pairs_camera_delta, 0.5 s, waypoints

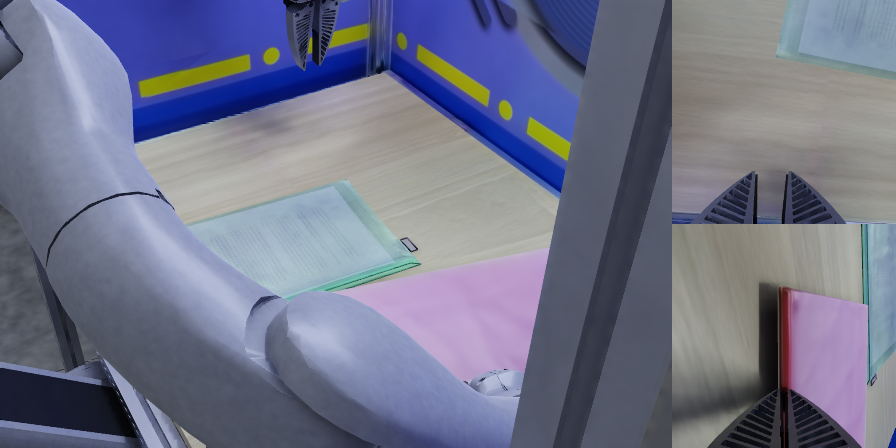R 136 209 965, -20 8 98, -18 -98 4, 2. L -43 -268 1346, -8 72 69, -81 36 -47, 22. Camera 788, 0 -79 -61

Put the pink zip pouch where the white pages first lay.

R: position x=+2 y=+18 z=-3 rotation rx=-0.2 ry=+0.1 rz=+0.7 grip=-2 | L: position x=+0 y=+0 z=+0 grip=+1
